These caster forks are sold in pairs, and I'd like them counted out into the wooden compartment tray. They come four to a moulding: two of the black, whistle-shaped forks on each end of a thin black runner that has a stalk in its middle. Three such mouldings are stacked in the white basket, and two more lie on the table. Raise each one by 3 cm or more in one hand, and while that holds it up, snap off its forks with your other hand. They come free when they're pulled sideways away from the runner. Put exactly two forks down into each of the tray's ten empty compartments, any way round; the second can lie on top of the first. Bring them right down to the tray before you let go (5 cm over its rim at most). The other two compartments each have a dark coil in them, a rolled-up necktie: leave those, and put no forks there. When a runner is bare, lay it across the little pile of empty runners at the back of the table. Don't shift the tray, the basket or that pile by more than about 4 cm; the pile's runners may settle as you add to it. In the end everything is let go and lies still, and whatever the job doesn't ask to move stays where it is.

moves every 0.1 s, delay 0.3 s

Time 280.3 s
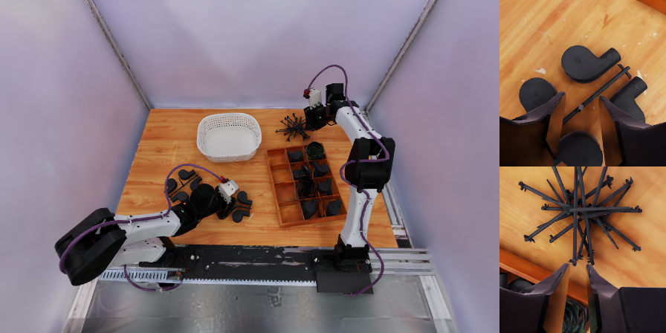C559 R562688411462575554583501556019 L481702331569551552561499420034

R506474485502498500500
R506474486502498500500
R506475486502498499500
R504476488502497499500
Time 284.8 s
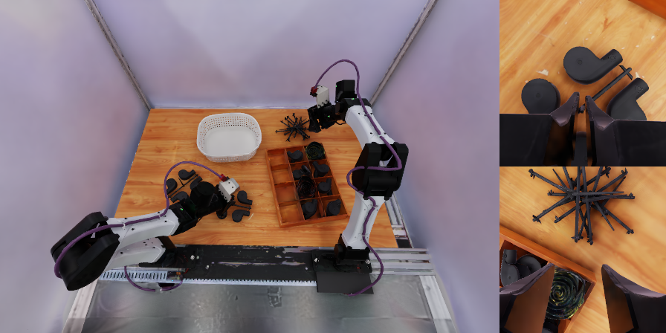C559 R566680405461574555582500558053 L481697331569551552561499421004

R475477481505497504500 L497487505470494493496
R472475480506497504500 L500490501469496491496
R472476479506497505500 L501491498468496491496
R472479478505497505500 L501490498468496490496
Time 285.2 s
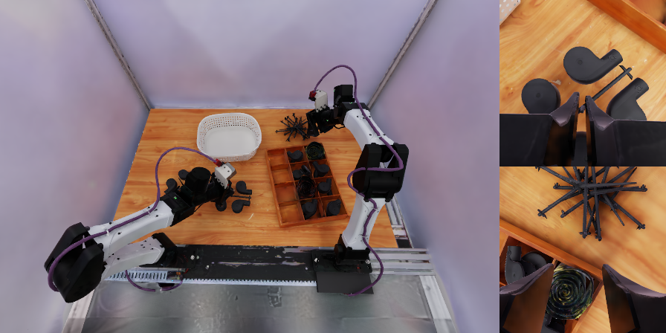C559 R563682402460574554582502558054 L480687337567553551566488426004

R472480477505497505500 L501488498468496489496
R472481478505497505500 L502487499468496488496
R472481477504497505500 L502487499468496488496
R472481477505497505500 L502486498468496488496
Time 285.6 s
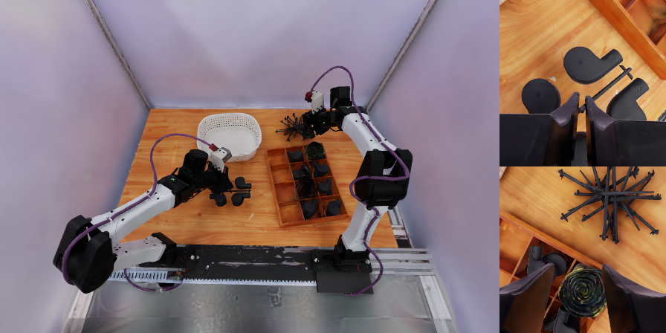C559 R557678397456571555580502560054 L479683341568560542570465437004

R472481477505498505500 L502485498468496488496
R473483476504498505500 L502485498468495488496
R473482477504498505500 L502485498467495487496
R474483478504498505500 L502485498467495487496
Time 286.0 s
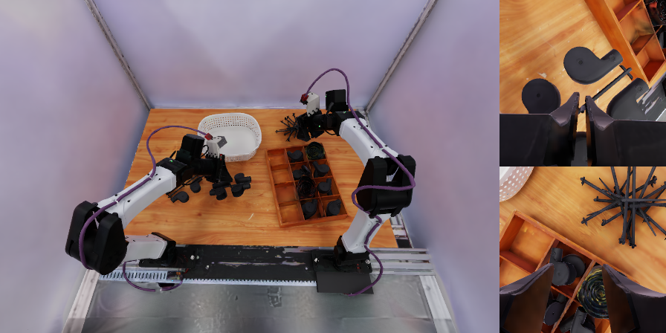C559 R550675392453568556578503562054 L478679345571563531570445454004

R475484477504498505500 L502484498467495487496
R475485477504498505500 L502482498467495487496
R475484477504498505500 L503481497466495487496
R475484477505498505500 L502481497466495486496
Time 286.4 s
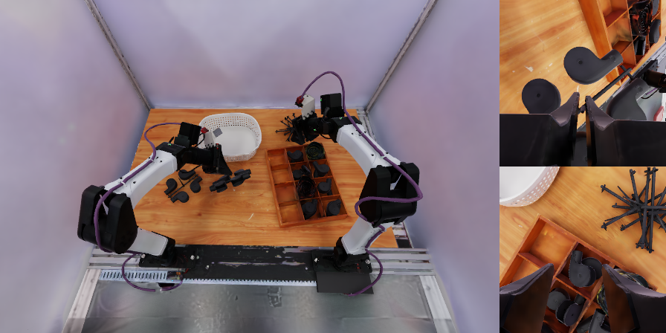C559 R543672387449564557577504564054 L478675349574564521567430476004

R476485477505498505500 L502481497466494486496
R477486477504498504500 L501480497465494486496
R478486478504499504500 L501478498465494486496
R478486478504499504500 L502477499465494485496
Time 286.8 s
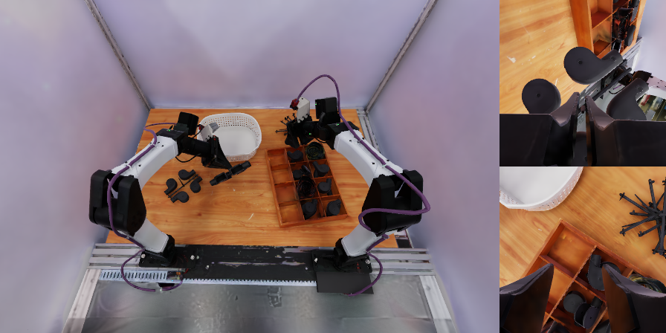C559 R536669382444561557574506566054 L478671353578561511561421499004

R479488478504500504500 L501477499465493485496
R479488478504500504500 L501477499464493485496
R480487479505500504500 L501475500464493485496
R480488479505500504500 L501474502464493485496
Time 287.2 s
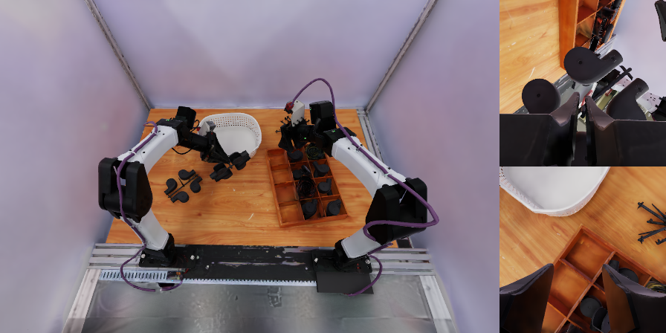C559 R529667376440557556572507569054 L477668357583556502554419524004

R481488480504500503500 L501473502464493484496
R481488480504501503500 L500473502464492484496
R481488480504501504500 L500472503463492484496
R482490479504501504500 L499472505463491484496
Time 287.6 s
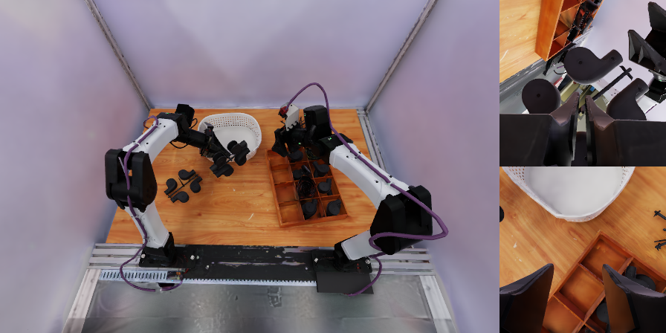C559 R522664371436553556569508572054 L477664360587549496545424547004

R482489480504501504500 L499471507463491484496
R482488481505501504500 L499471507463491484496
R482489481505501504500 L498470508463491483496
R483490480504501504500 L499475506470493486496
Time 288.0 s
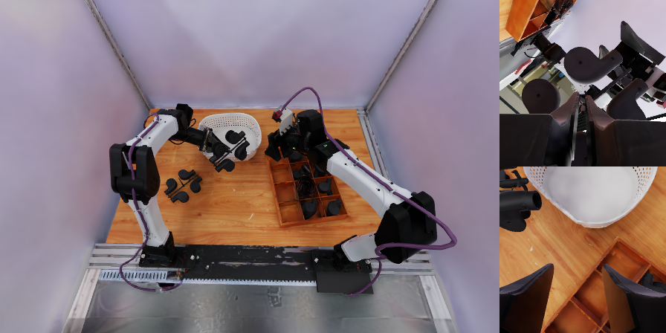C559 R515661365433549555567508574054 L477660363591539492534435568004

R483489481504501504500 L498479503478496488496
R483489481504501504500 L498484501484497490496
R483489481505502504500 L498486499488498491496
R483489481504502504500 L498488498489498492496
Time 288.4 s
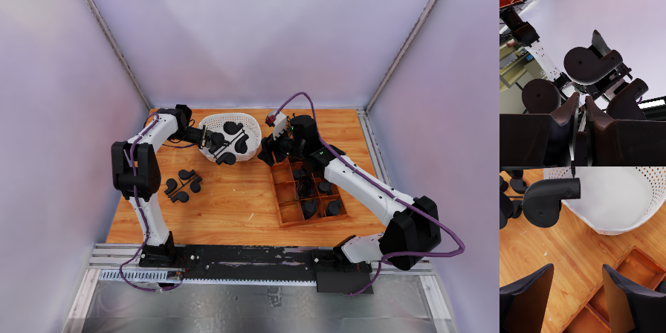C559 R508659360430546555565508576054 L477656366595530491524451583004

R484489482505502505500 L498489498490499492496
R484488483505502505500 L498491497491499493496
R485489483505502505500 L499493497493499494496
R490490488504502504500 L500496498496500496496
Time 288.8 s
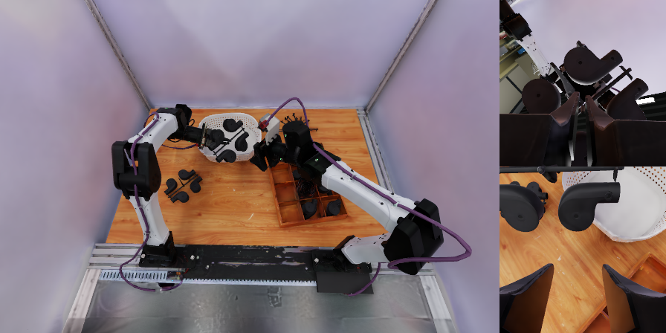C559 R501657355427542554562508578054 L477654367596527490522454586004

R492491489503503504500 L500499499497500498496
R494491490503503504500
R493492488503503503500 L500503499
R495493489503502503500 L500503500
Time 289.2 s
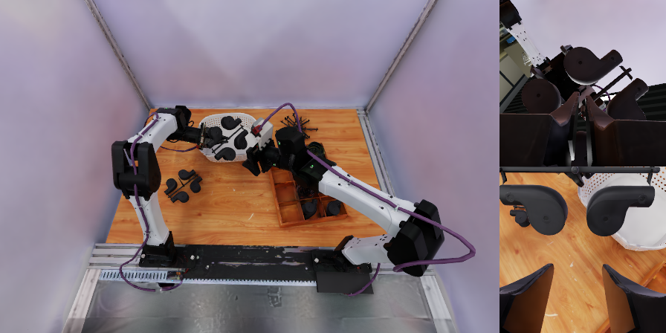C559 R495655350425538553560508579054 L477652366597522490519459589004

R497493491503503503500 L500503500
R499494493503503503500 L500503500
R498494492503503503500 L500502500
R497494491503502503500 L500502500
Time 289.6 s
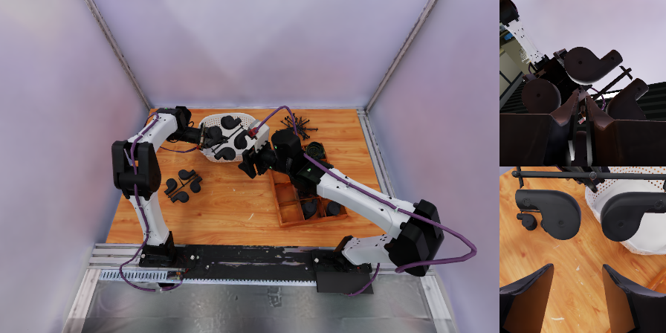C559 R492653348424536553560508580054 L477652366597521489518460590004

R497493491503502503500
R498493492503502502500
R500494494502502502500
R503495496502503502500
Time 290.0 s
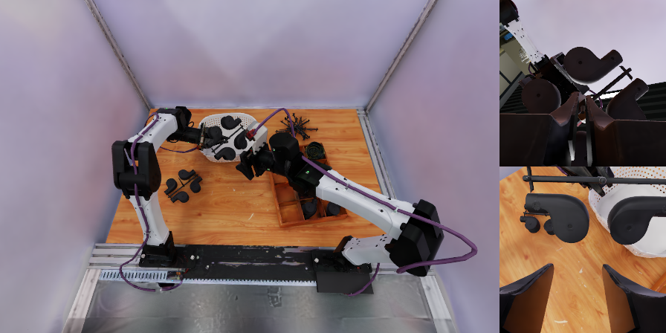C559 R490653346423535554559508580054 L477652366597521489518460590004

R504495497502503502500
R504495497502503502500
R504495497502503502500
R503496497502502502500
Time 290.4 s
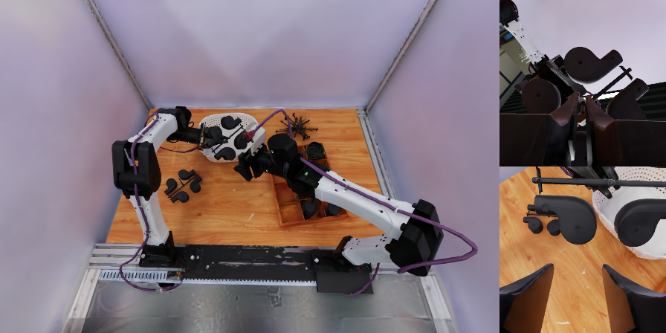C559 R489652345423534553559508580054 L477652366597521489518460590004

R502497499
hold
R500502500
R500503500
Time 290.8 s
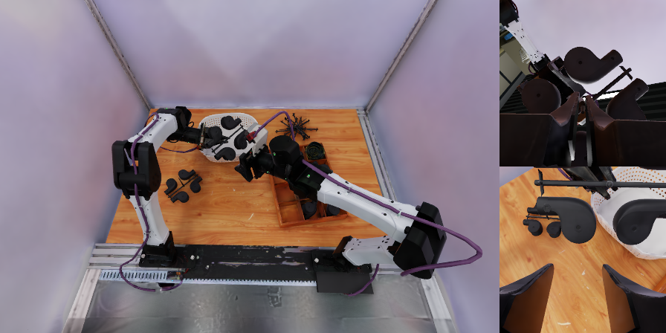C559 R489651345423532555560508579054 L477652366597521489518460590004

R500503499
R500502500
hold
hold
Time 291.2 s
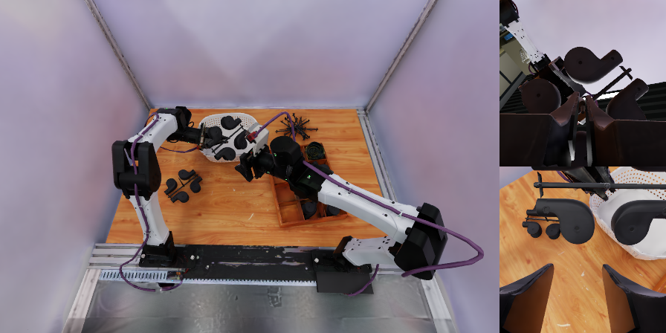C559 R490651345423531556561508579054 L477652366597521489518460590004

R491505505500501500500
R484507510500502501500
R482509512
R481507515
R483500516
R483491516501502502500
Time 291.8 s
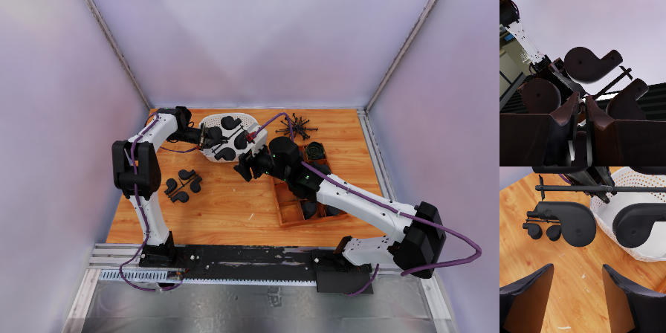C559 R488652345423531556561508579054 L477652366597521489519460590004

R483487515502501503500
R485488513502501503500
R486491511
R487493511
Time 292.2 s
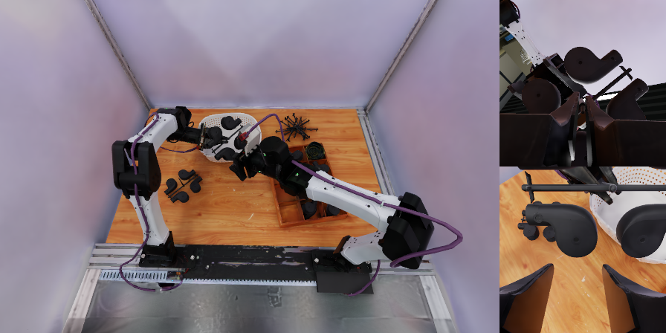C559 R484655348425533557562508578054 L477652366597521489519460590004

R486492511
R488492511
R490492509
R493493507
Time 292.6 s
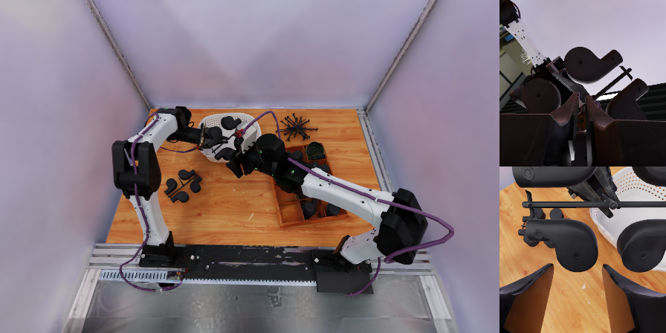C559 R481655350424532557562508578054 L477652366597521489519460590004

R494494506
R494494505
R494494505
R495495505
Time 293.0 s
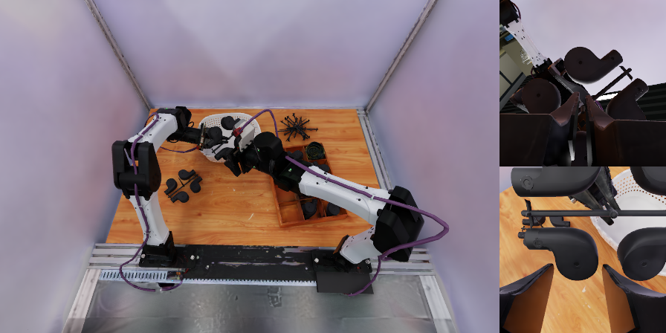C559 R480654351424532557562508578054 L477652366597521489519460590004

R497497503
R499499501
hold
hold
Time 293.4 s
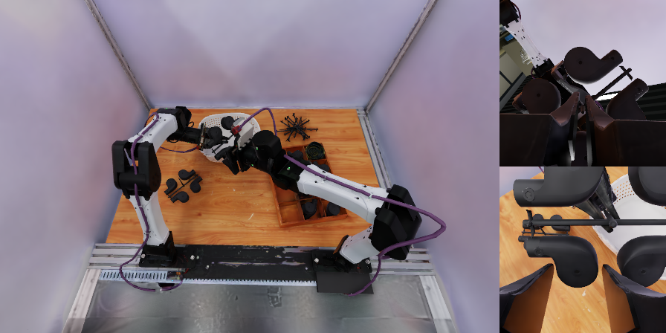C559 R479653353424531558562508578054 L477652366597521489519460590004

R500500500500500500460
R500500500500500500460
R500500500500500500460
R500500500500500500460
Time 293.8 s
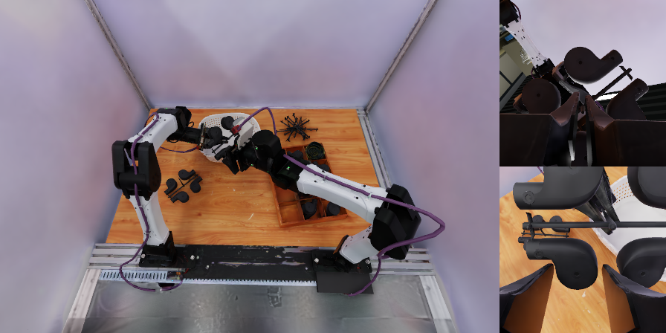C559 R479653353424531558563508578049 L477652366597521489519460590004

R500500500500500500460
R500500500500500500460
hold
hold
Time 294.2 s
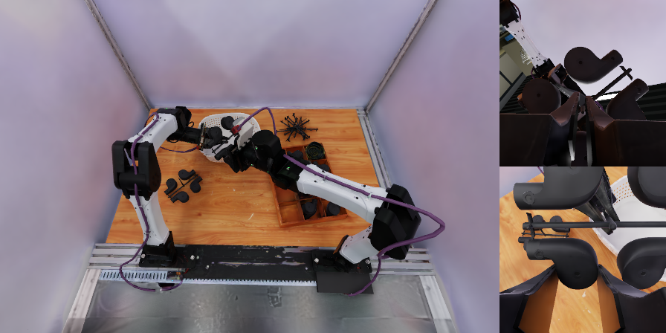C559 R479653353424531558563508578040 L477652366597521489519460590004

R505510490
R509520480
R510521480
R515529471
R518535464497498496490 L498497501
R528535461496496493490 L497497503
R536531460494493490490 L494496505498497499496
R538526477494489486490 L494496506498497499497
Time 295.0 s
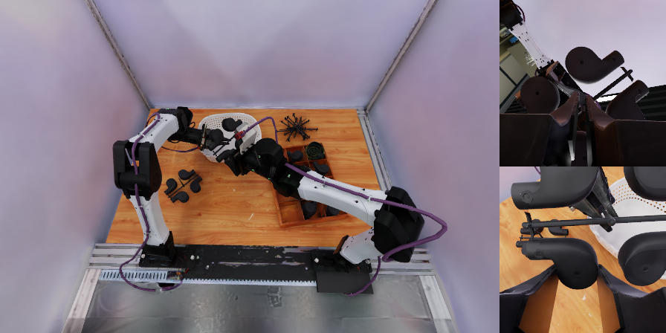C559 R480655351426525562566508575040 L478653365597523488521458588004

R540518502496489485490 L499496502
R537521514496489484490 L503496499
R535526519495488481490 L504496498
R529524518495484481490 L504496498
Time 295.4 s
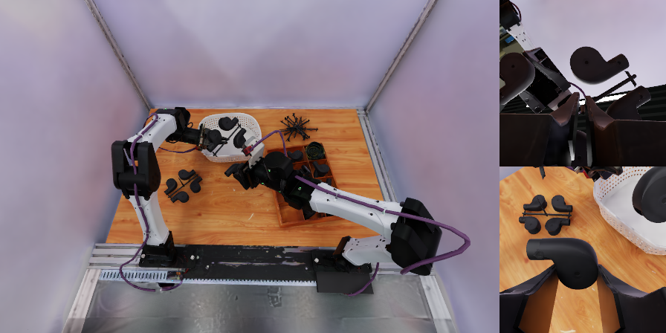C559 R488661343424531557562508578040 L476653366597523490518461590004

R525525515494484482490 L503496498
R529528515493484481490 L502496499
R530530514493483481490 L502497499
R528527512493483482490 L502497499
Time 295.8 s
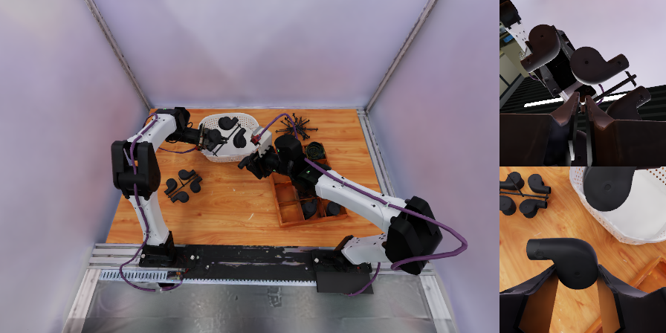C559 R498665353427543553559501581040 L476653366597523490518461590004

R530527514493484482490 L501498499
R531528513492483482490
R529526511492484483490
R531527511492484483490
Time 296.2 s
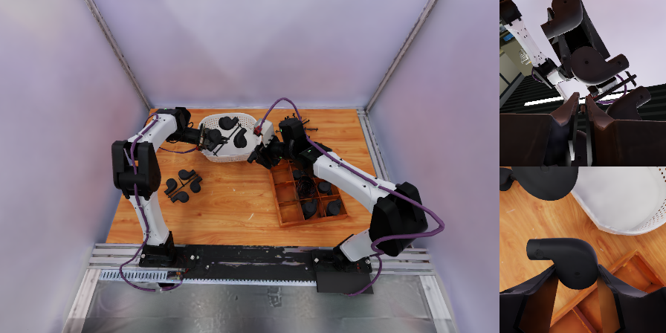C559 R506670363430556545551495586040 L477653366597522490518461590004

R532529509491484483490
R531527508491485484490
R532530509490485484490
R532532507490485485490
